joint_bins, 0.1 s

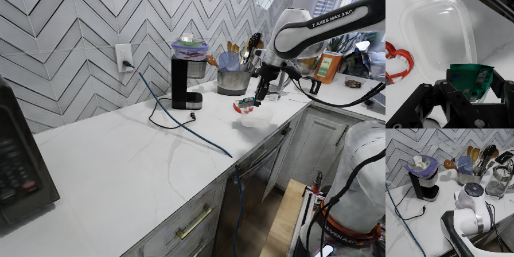R joints 13 -29 -49 -140 -20 128 -43, 378 -276 130, 15 0 -99, -35 94 -5, 55. Camera 150 513 458, 49 -69 -53, -80 -60 5

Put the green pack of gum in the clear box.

130 129 123 131 128 125 120 45
